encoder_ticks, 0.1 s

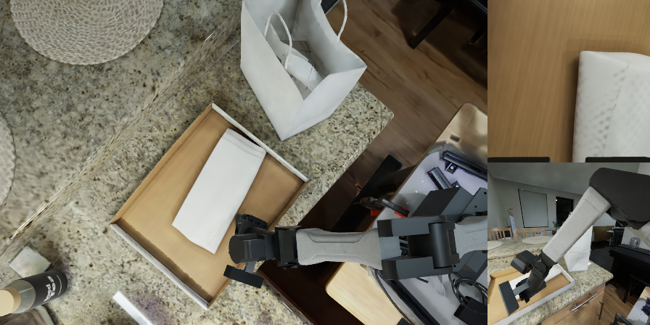R joints 43 140 88 -7 9 -67, 430 313 28, 48 24 -85, 82 23 53, 1. Camera 422 309 1066, 8 -11 -99, -78 -63 0
2538,3637,3052,1965,2147,1291,1

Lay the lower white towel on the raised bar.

2541,3617,3079,1925,2157,1307,13
